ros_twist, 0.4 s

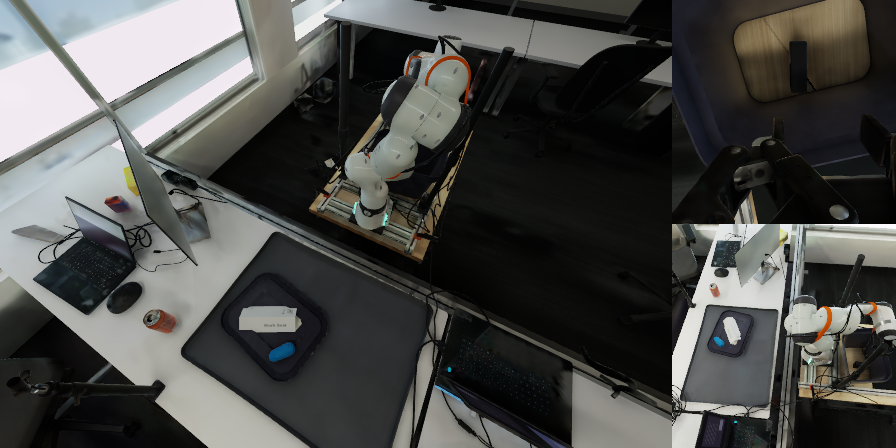R -365 64 323, 5 -1 -100, -12 -99 0, 60. Camera 689 177 1027, -49 -26 -83, -46 89 0

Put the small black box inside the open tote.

finished: true
